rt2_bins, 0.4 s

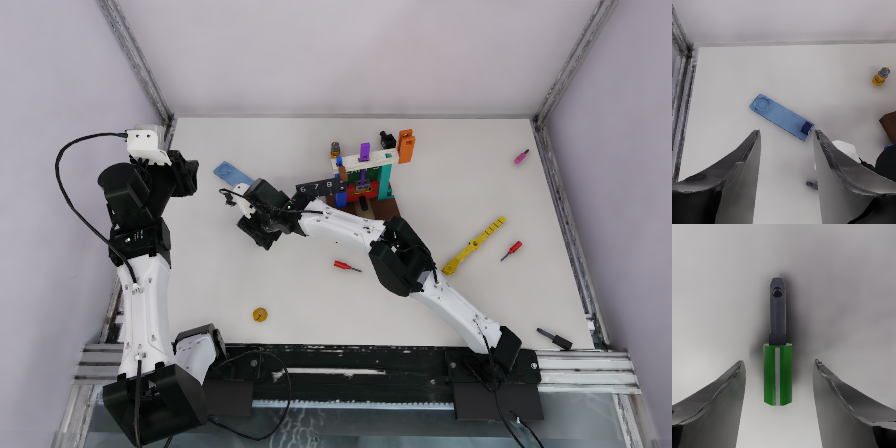R 326 232 28, 29 56 -77, 89 -46 0, 47. L 336 349 315, 98 -10 -16, -9 -99 8, 35. Camera -185 27 990, 49 1 -87, 1 -100 -1

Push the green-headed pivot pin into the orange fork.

0 128 128 128 128 128 128 120 128 128 128 128 128 128 152
